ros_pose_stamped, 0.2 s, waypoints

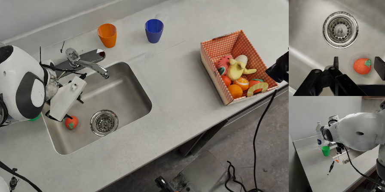R 598 -6 20, -14 -20 -97, -34 93 -14, 64. Camera 197 -2 769, 34 -28 -90, -63 -78 0
pose: {position: {x: 0.5979, y: -0.0064, z: 0.0197}, orientation: {x: 0.167, y: -0.979, z: 0.085, w: 0.087}}
gripper: {position: 0.0635}

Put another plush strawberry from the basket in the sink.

pose: {position: {x: 0.5515, y: -0.0436, z: 0.0455}, orientation: {x: 0.121, y: -0.972, z: 0.139, w: 0.145}}
gripper: {position: 0.0640}
